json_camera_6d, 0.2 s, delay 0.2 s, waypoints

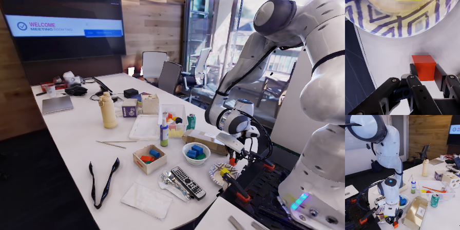R 331 239 904, 3 88 48, -60 -37 71, 29. Camera 657, 2 -89 -46
{"arm": {"position": [0.331, 0.239, 0.904], "rotation": [-0.801, 0.306, -0.514, -0.597, -0.370, 0.712], "gripper": 0.029}}

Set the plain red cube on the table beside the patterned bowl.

{"arm": {"position": [0.332, 0.240, 0.906], "rotation": [-0.804, 0.304, -0.512, -0.595, -0.372, 0.713], "gripper": 0.045}}
